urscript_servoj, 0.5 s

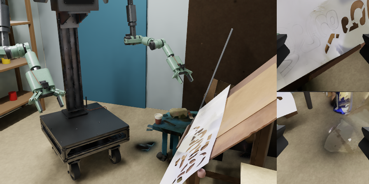R joints 109 -88 -69 -82 14 54 -8, 732 -401 500, 74 4 -67, 3 -100 -3, 75. L joints 78 99 -94 -82 10 43 -17, 687 443 454, 76 -2 -65, 0 -100 3, 75. Torso joints 688. Base. Camera 1710 -638 920, -77 54 -34, 57 82 0
servoj([1.8976, -1.5369, -1.2042, -1.4247, 0.2446, 0.9379, -0.1458]) # right
rq_move(0) # right
servoj([1.3584, 1.7246, -1.6473, -1.4356, 0.1754, 0.7544, -0.2896]) # left
rq_move(0) # left
set_torso([0.688])
set_base([0.000, 0.000, 0.0000])

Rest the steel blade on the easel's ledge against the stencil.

set_base([0.022, -0.011, -0.0441])
